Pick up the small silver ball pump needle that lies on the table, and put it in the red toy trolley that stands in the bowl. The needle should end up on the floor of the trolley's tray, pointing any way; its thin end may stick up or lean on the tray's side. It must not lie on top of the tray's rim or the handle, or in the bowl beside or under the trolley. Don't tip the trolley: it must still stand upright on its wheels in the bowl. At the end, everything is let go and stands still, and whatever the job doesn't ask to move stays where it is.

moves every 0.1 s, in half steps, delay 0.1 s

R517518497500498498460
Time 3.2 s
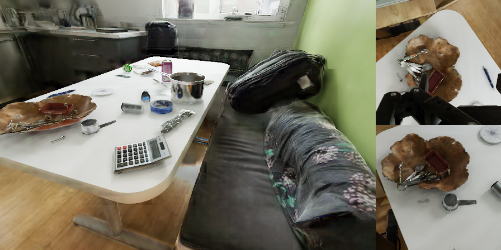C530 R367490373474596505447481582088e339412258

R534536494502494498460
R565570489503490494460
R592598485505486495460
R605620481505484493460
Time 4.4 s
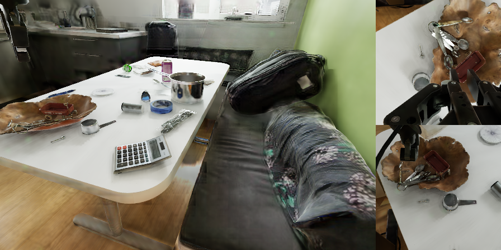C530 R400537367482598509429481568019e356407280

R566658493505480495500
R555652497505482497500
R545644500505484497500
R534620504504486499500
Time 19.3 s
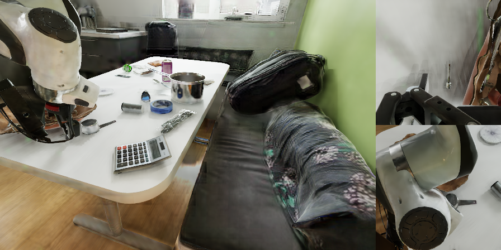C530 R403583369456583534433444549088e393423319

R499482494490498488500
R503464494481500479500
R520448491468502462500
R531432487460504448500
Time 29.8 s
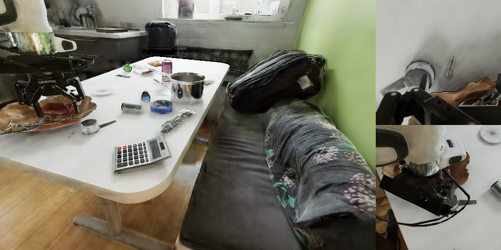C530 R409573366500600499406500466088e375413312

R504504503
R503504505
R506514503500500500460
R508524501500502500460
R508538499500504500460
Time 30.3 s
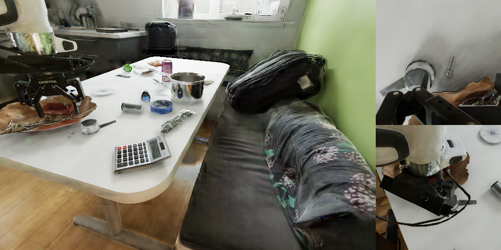C530 R409573366500600499406500466076e376414313

R508550499502504500460
R510556502504506501460
R508560503504504501460
R507560505504502501466
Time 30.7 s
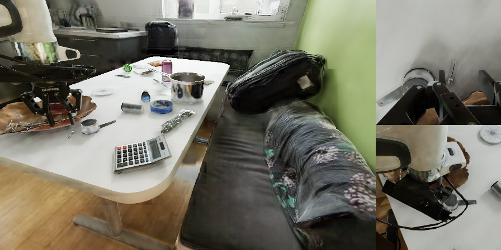C530 R409579365499600498405499469040e378417318

R507556507504500499475
R505548509504498499485
R505540509504498499494
R505528509
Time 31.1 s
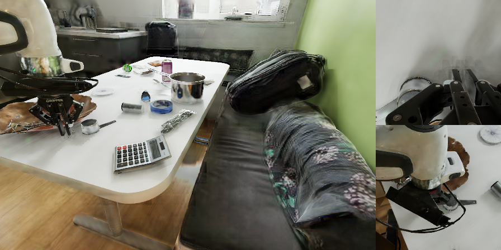C530 R410586365499600497405498469015e382421324

R505520507
R505514507
R505508507
R505506507
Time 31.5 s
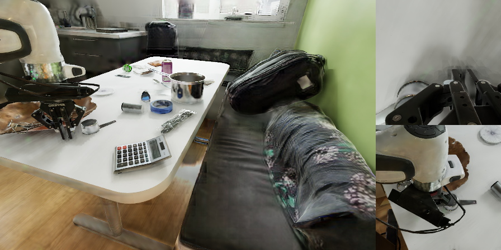C530 R410589365499600497405498469015e383423327

R503504505
R503502505
R503502505
R503502505
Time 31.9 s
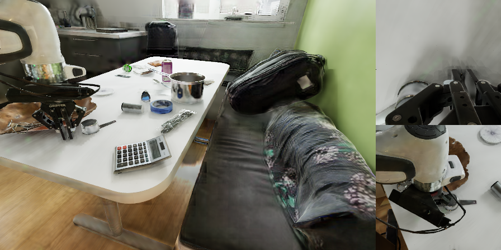C530 R410589366499600498405499469015e384424327

hold
hold
hold
R499502496
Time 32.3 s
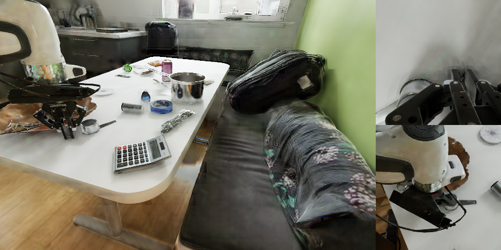C530 R411589367500600500405500469015e384424327

R499502496
R499502496
R499502496
R499502496
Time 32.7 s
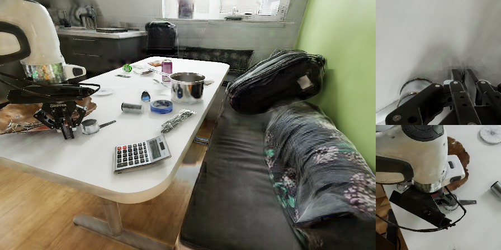C530 R411589367500600500405500469015e384424327

R499502496500500500485
R499500496500500500485
R497500495498500500488
R494500497
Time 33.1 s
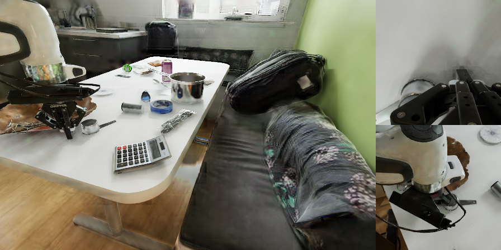C530 R411589366500600500405500469000e384424327

R497498495
R497496491
R501496484
R504496474
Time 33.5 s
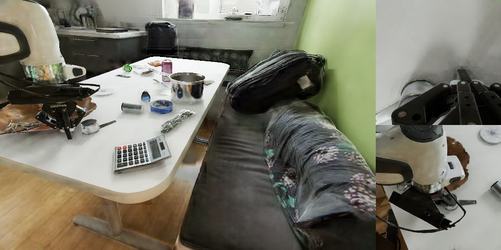C530 R411589366500600500405500469000e385424327

R508496463
R512496451
R515496448
R517496448
R500500500
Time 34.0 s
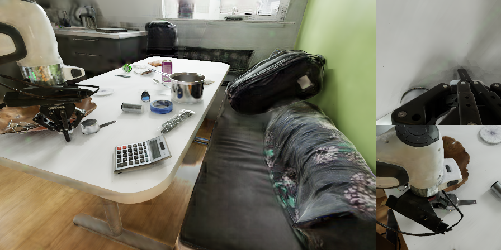C530 R412589363500600500405500468000e385424326

hold
R499500506
R499500506
R499496504
R502492502
R504490499
R509488493
R515488486
R518488481
R522490477
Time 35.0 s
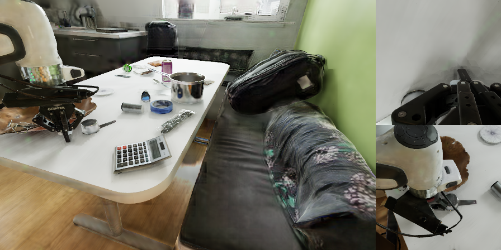C530 R412589362500600500405500468000e386423325

R522490475
R520492477
R518494481
R515494486
